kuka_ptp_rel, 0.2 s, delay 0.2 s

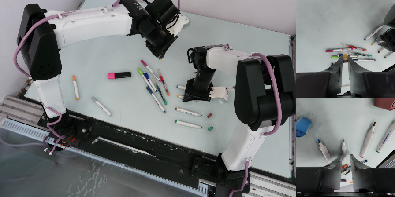R joints 27 114 71 -60 -3 116, 259 -131 16, -22 -5 -97, -98 0 22, 24. L joints -40 110 92 -40 0 0, 352 15 145, 41 -35 -84, -64 -77 1, 13. Camera -80 -67 712, 38 12 -92, 30 -96 0

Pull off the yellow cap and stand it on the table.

R: PTP_REL {A1 -0.06, A2 -1.03, A3 1.38, A4 -2.48, A5 0.09, A6 -0.05}
R: GRIP(27.5)
L: GRIP(0.0)
